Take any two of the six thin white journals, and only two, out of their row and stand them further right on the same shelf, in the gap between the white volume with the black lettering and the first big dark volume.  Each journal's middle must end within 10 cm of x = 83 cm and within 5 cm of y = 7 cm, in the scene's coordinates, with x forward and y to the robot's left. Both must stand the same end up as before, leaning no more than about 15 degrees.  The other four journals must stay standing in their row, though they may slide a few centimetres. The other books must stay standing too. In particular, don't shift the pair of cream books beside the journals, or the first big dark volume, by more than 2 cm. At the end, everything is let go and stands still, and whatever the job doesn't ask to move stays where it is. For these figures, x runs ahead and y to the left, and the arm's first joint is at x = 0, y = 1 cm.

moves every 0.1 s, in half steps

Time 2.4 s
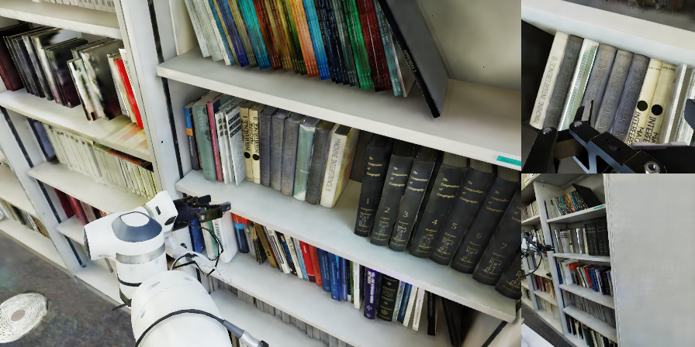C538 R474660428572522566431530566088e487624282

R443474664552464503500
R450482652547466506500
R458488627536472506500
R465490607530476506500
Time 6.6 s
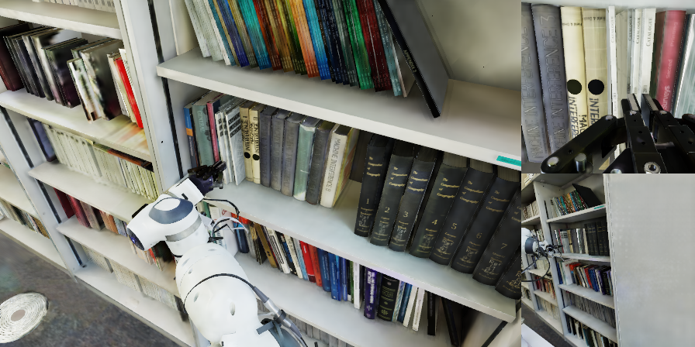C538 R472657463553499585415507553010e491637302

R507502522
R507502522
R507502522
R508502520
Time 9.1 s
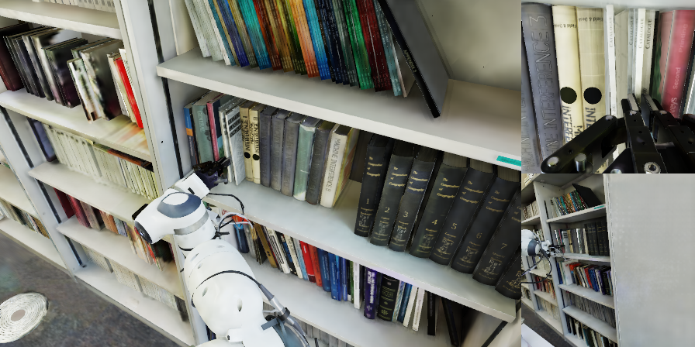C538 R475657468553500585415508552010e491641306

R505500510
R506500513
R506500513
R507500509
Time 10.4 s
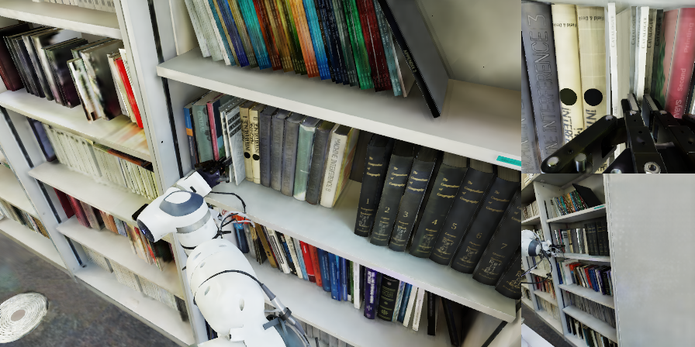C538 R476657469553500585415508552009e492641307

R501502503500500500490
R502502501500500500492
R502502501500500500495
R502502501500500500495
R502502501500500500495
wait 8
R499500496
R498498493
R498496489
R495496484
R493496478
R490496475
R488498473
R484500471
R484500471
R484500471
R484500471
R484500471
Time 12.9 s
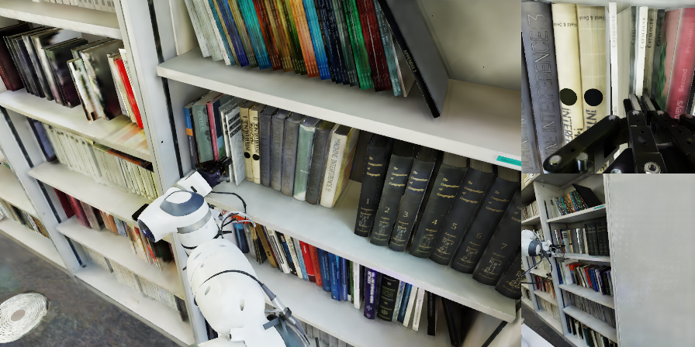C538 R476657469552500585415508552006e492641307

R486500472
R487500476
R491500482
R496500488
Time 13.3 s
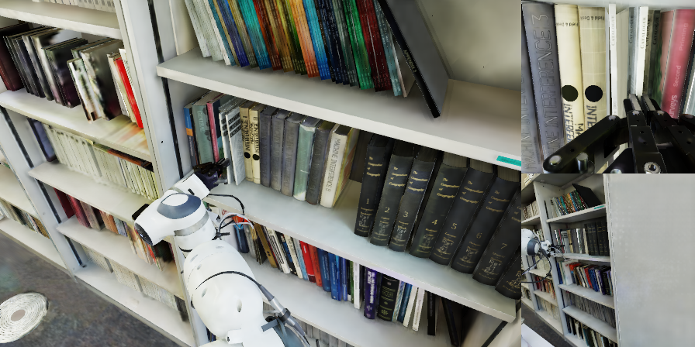C538 R474657467552499586415508552006e492639305

R496500492
R498500493
R499500496
hold
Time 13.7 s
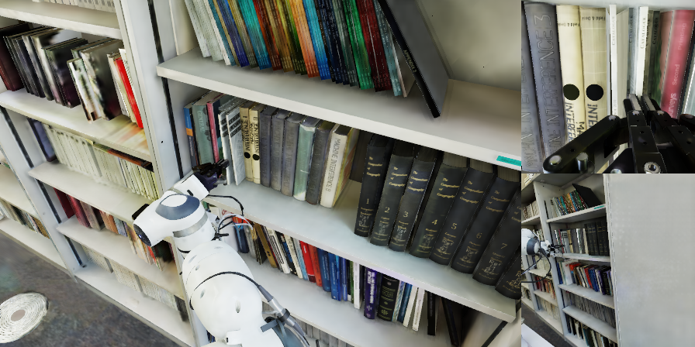C538 R474657466552500585415508552006e491639304

hold
hold
hold
hold
R501500503499502502514
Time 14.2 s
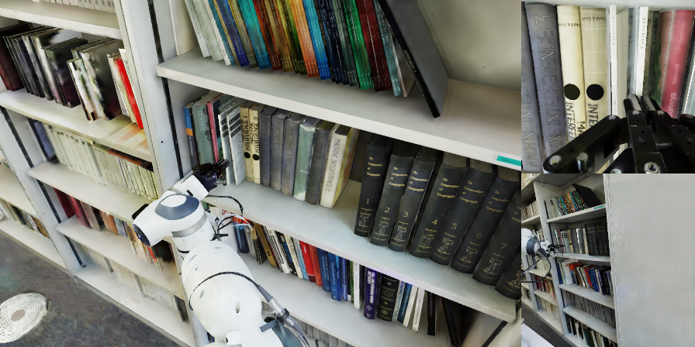C538 R474657466552500585415508552006e491639304

R501500503499502502510
R501500503500500500509
hold
R502500505
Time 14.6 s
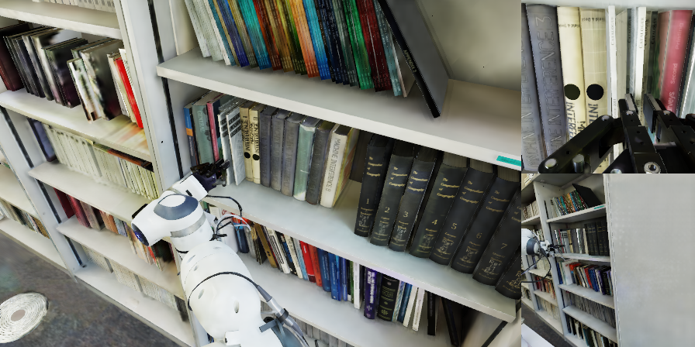C538 R474657465553500585415507553015e491639304

R502500505
R502500505
R502500505
R502500505
R502500505
R501500504
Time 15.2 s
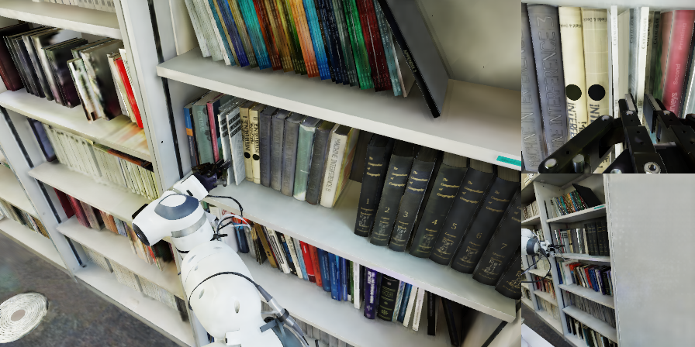C538 R474657465553500585415507553015e491639304

R499500504
R499500508
R501500511
R504500514
R502500518
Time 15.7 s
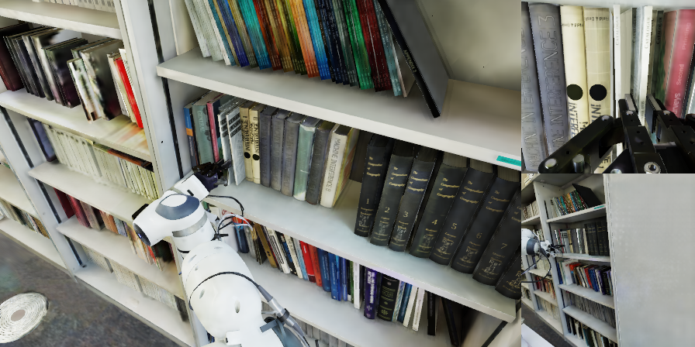C538 R475657466553500585416507553015e491639304

R503500516
R499502515
R498502512
R498502512
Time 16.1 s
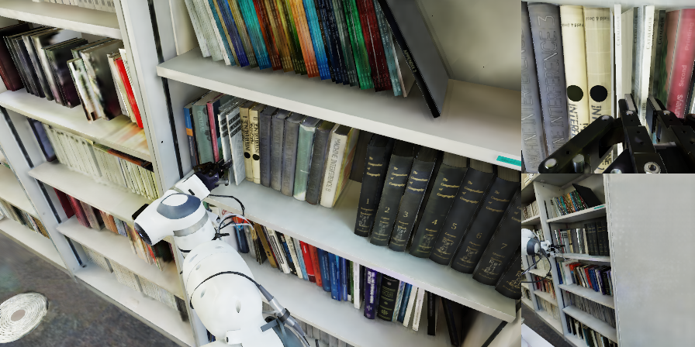C538 R476657466553500585416507553015e491639305

R497500509500498500485
R497500509500498500485
R497500509500498500488
R500502506500500500494
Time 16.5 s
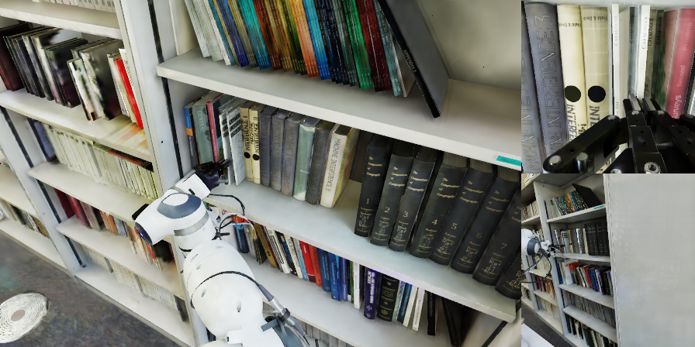C538 R475657467553500585415507553006e491640305

R500500506500500500494
R499500504500500500494
hold
hold
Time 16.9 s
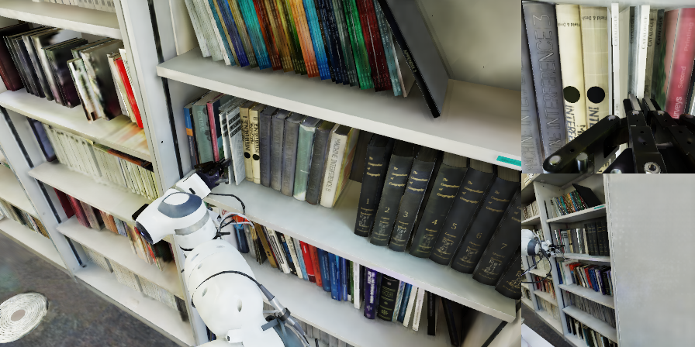C538 R476657468553499585415507553006e491640306

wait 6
R498498495
R499494489
R498492480
R498488470
R492486455
R489482441
R480480423
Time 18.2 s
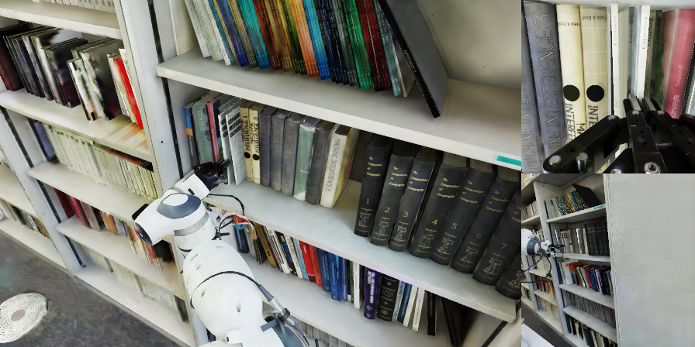C538 R475657466552500585415508552006e491639304

R475476407
R469476394
R468476385
R466478378
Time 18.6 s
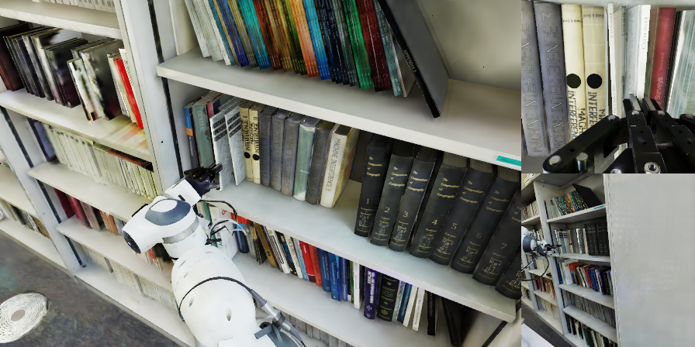C538 R469656458551501586414508551007e490633298

R467480376
R467482374
R469484375504506501494
R470486378504506501494
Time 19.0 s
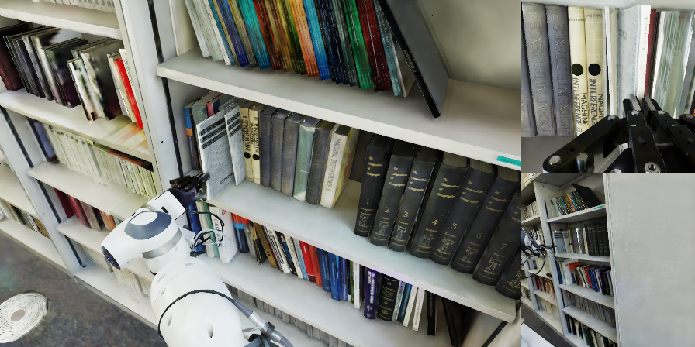C538 R461655446551501586414508550007e488628289

R472488380504506499494
R474492385504506499494
R474496392504506499494
R479500406503506499494
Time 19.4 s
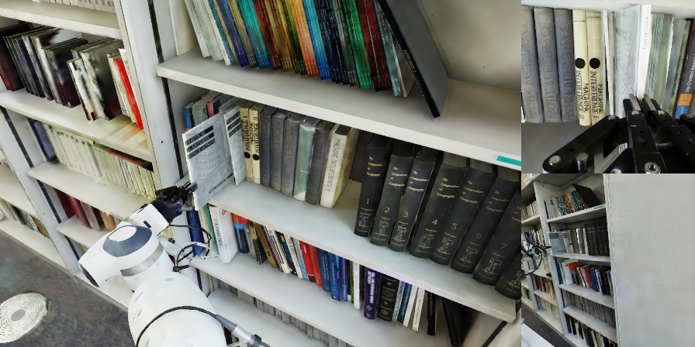C538 R453655435550501586414508550007e486625282

R485502421503506499494
R500500439504506501494
R514498452504508501494
R522496461504508501494
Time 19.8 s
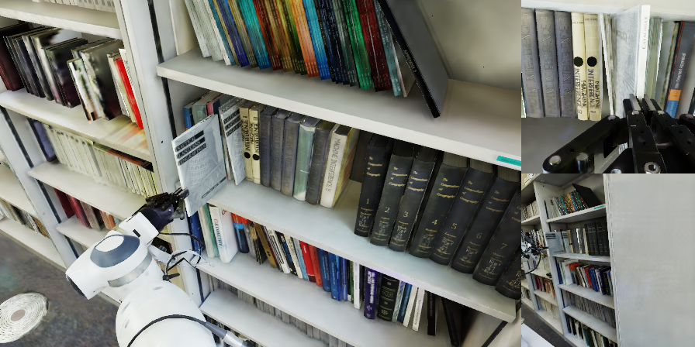C538 R449656431550501587414508550007e485623280

R525494464502508501494
R525494464502508501494
R525494464502508501494
R522494467502506501494
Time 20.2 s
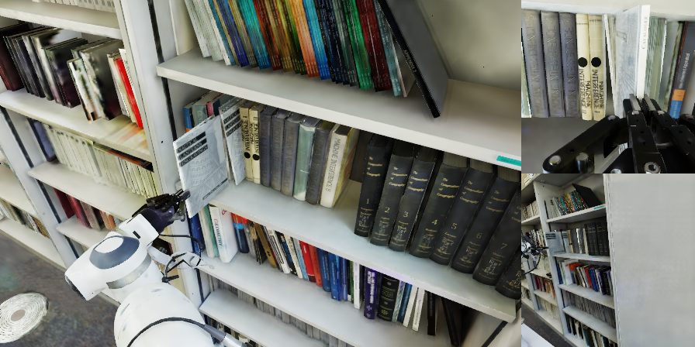C538 R451656429551501586414507551007e485623278

R517494474
R513494486
R508494496
R503492503
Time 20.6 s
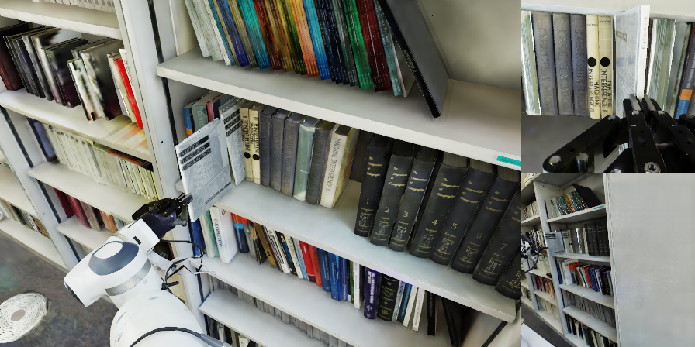C538 R453656425553501585415507553006e485622275

R498492506
R495492507
R495492507
R495494507
R495494507
R495494507
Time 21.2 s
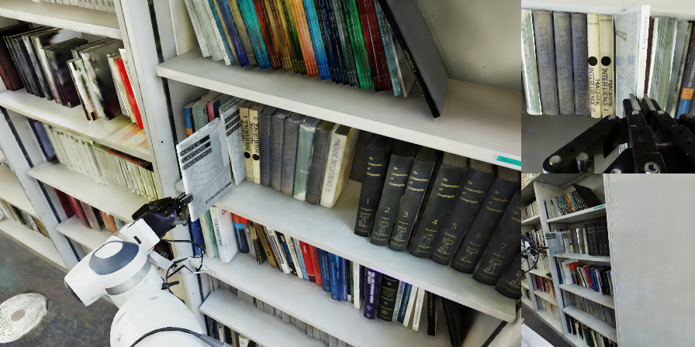C538 R453655425553501585415507553006e485622275

R495496507
R495498507
R496502505
R496504505
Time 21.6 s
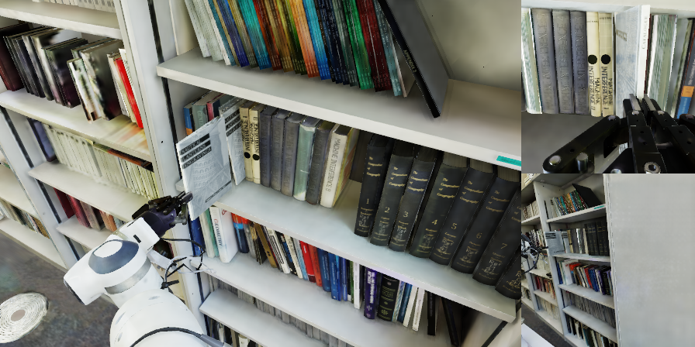C538 R453655425553501585415506553006e485622275

R496504505
R496504505
R498502506
R499500504
hold
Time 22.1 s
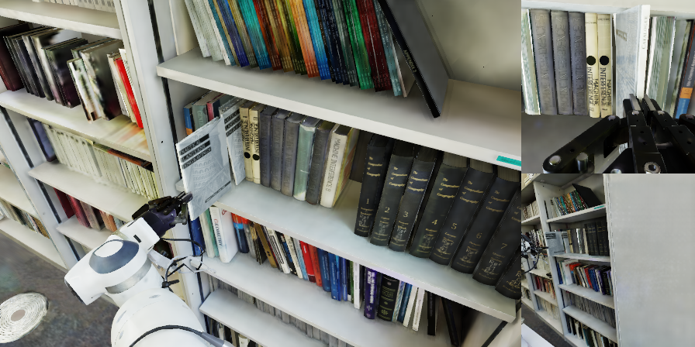C538 R452655426553500585415507552006e485622275

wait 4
R510498484
R521496471
R551492446
R581490420
R626492404500500500494
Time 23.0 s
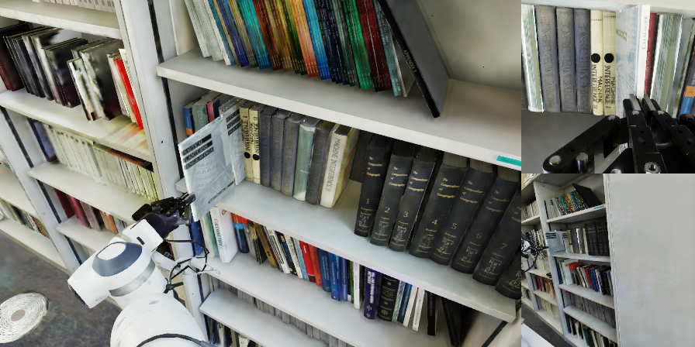C538 R456654423552499585415508552006e485620271

R663496395500500500494
R685502393
R694506391499498502494
R690508392
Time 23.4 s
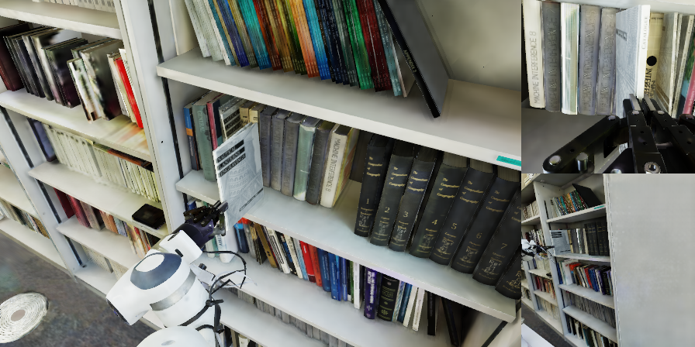C538 R481653414552499586415511551006e487617253

R685508393499496502494
R679510392
R674508395
R668508399502498505494
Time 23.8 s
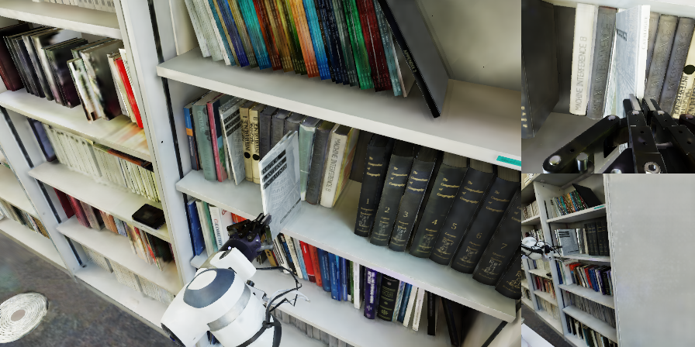C538 R508654403551499586415514550006e488617239

R663508402502496505494
R643508412502498507494
R624510422501498509494
R604508457503500510494
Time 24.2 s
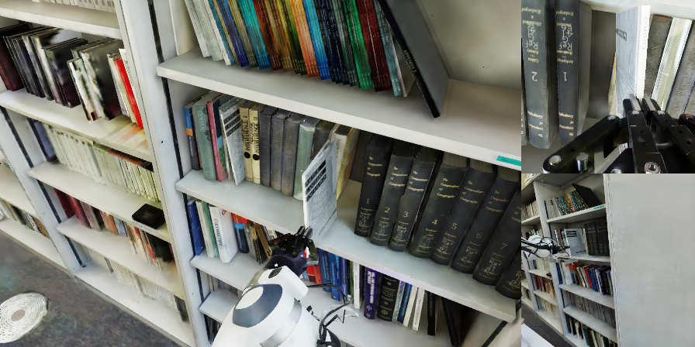C538 R531655393550499587415516550006e490618232

R591508493503498510494
R577508539502498511494
R566508580502498511494
R556508613502498513494
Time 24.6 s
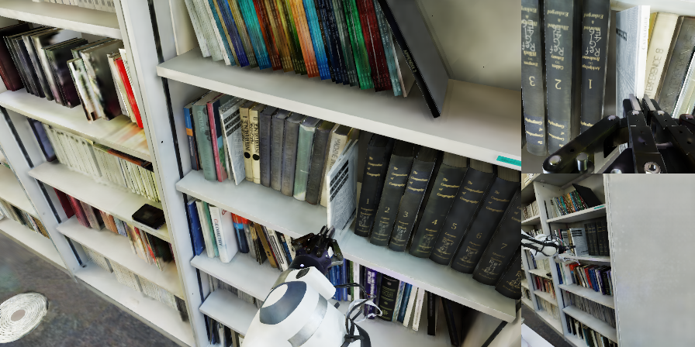C538 R543655396551498586415515550006e493617236

R552510632501496511494
R552512637501496511494
R554512633501498511494
R547514614501498511494
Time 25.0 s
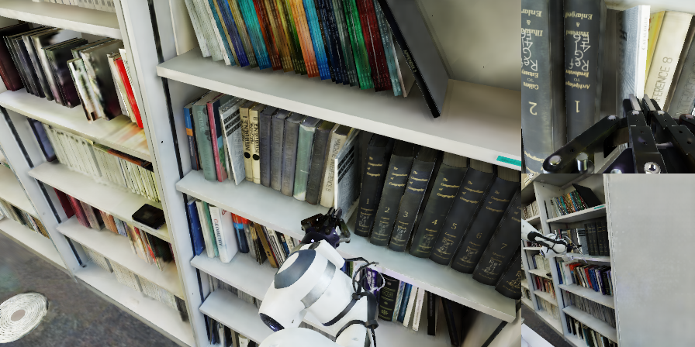C538 R550656413550498586415515550006e498616254

R541514597501498511494
R529512576501498511494
R524508559501498511494
R515506537501498511494
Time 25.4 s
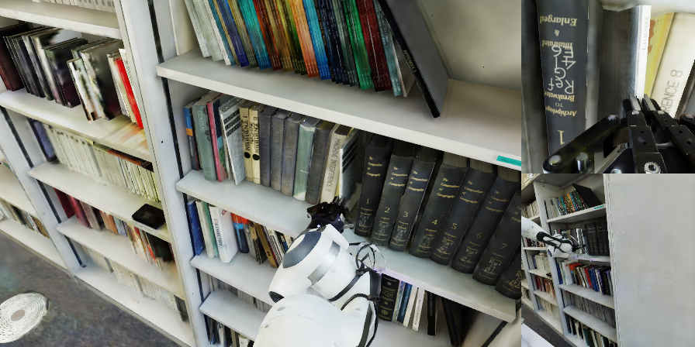C538 R555657424551498586415515550006e501618265

R507506522501496511494
R501508509501496511494
R499508504501496511494
R497508501499498510494
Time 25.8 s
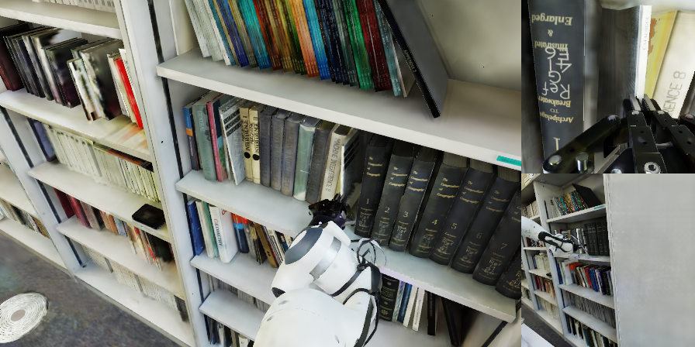C538 R556657426550497586415514550006e501619268

R497508501499498510494
R497510501499498510494
R498510499499498508494
R498512499
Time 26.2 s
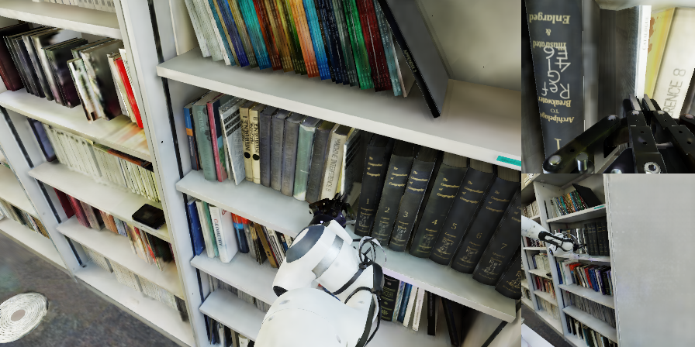C538 R556656426550499587414512549006e501619268

R498512499
R496512501
R496512501
R498512499
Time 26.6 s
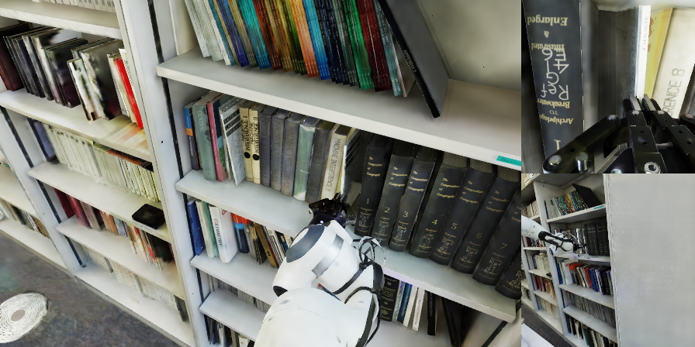C538 R556656426549499587414511549006e501619268

R498512499
R500510500
R501510498498500499514
R501508498500502500512
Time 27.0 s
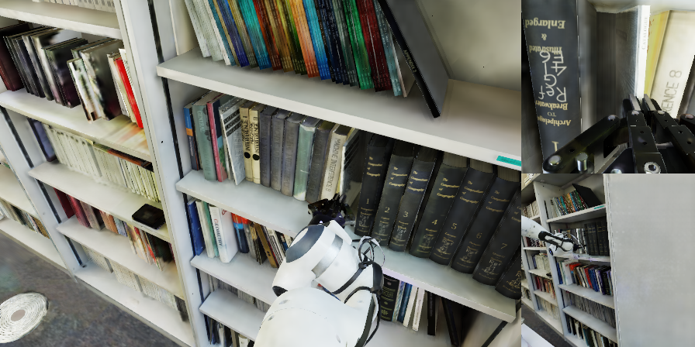C538 R555657426549500587413511549011e501619268

R498506489500502500511
R496498482
R481490451
R467484425
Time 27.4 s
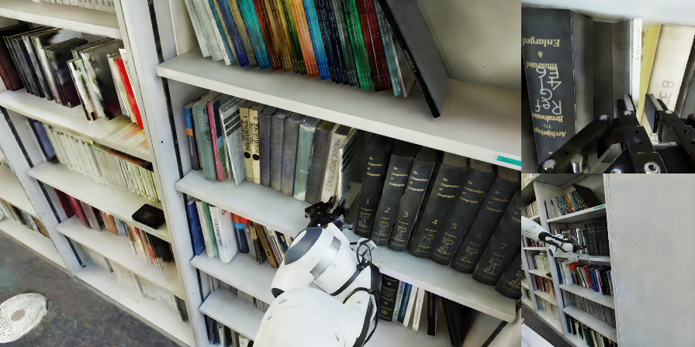C538 R553660425548502588413511548018e501618267

R447474401
R435462387505504498500
R438458392506506496500
R449460402505506493500
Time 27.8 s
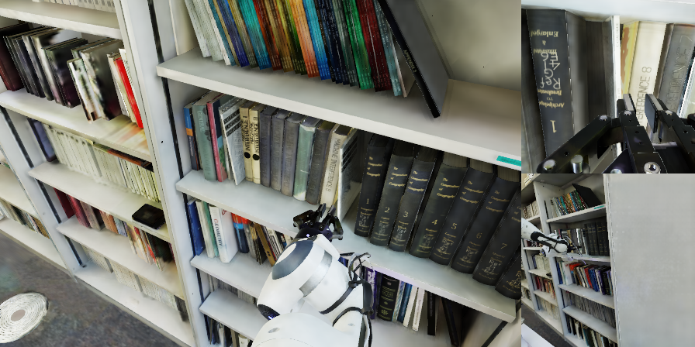C538 R544658415546503589412509546018e499617256

R472470427505508493500
R490478448505510493500
R502484465505510493500
R507486475502510494500
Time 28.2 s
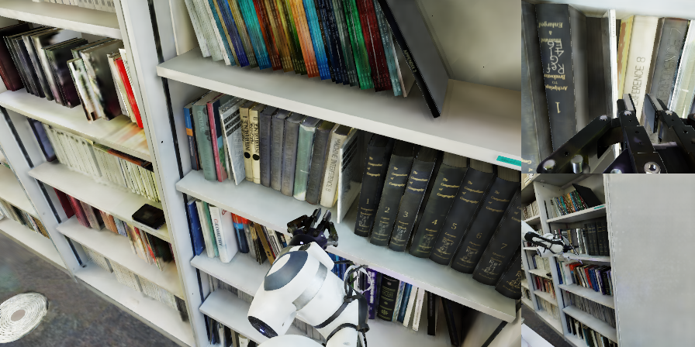C538 R541657410546502589412509546018e497616249

R507486479502508494500
R507484481502508494500
R504484482502506494500
R503488484501504496500
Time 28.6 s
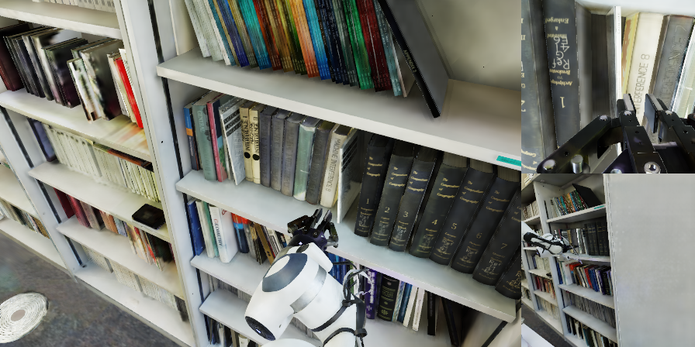C538 R541656409549501587413510548018e497616248

R504494489
R505498493
R504500499
R503502503
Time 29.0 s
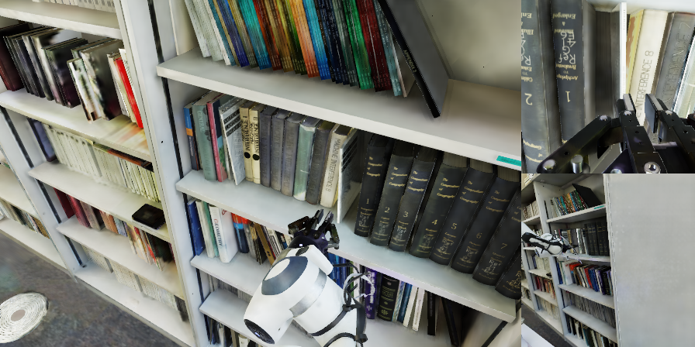C538 R542655407550500587414511549018e496616246

R500502506
R500502506
R500502506
R500502506
R501502504
R500502506
R501502504
R501502504
R501500504
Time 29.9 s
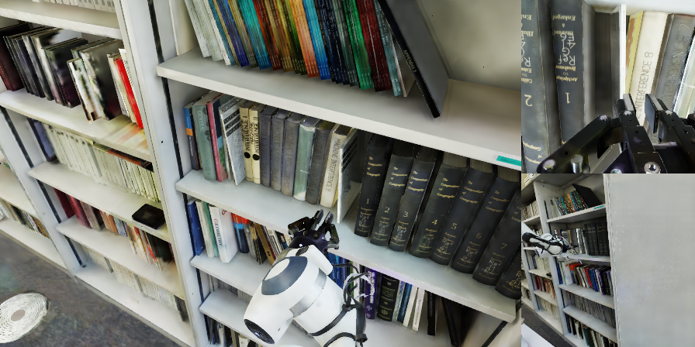C538 R542655407550500587414511549018e496616246

R501498504
R501496504
R501498504
R499498502
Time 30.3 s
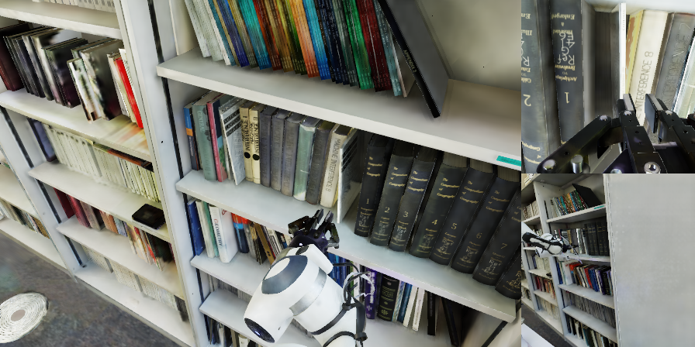C538 R542655408550500587414511549018e496616247

hold
hold
hold
hold
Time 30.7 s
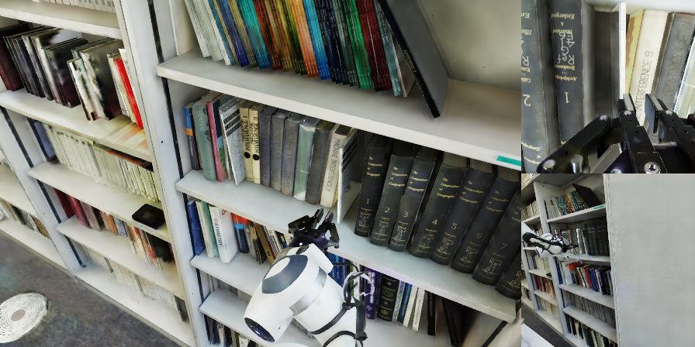C538 R542655408550500587414511549018e497616247

hold
hold
hold
hold
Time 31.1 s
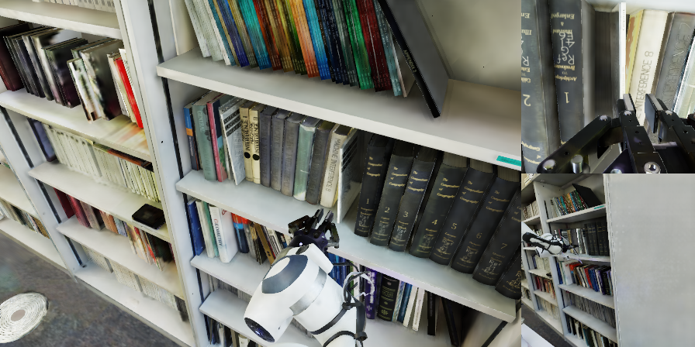C538 R542655408550500587414511549018e497616247

hold
hold
hold
hold
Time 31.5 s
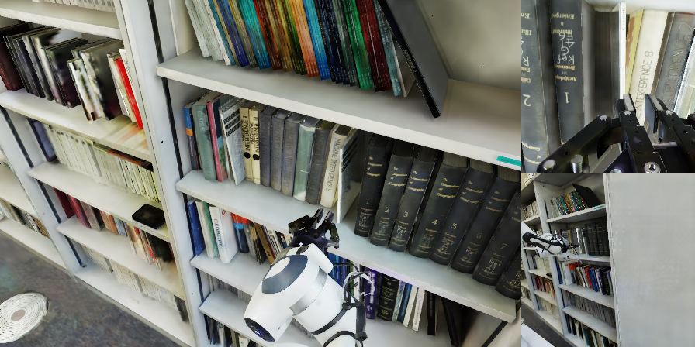C538 R542655408550500587414511549018e497616247

done
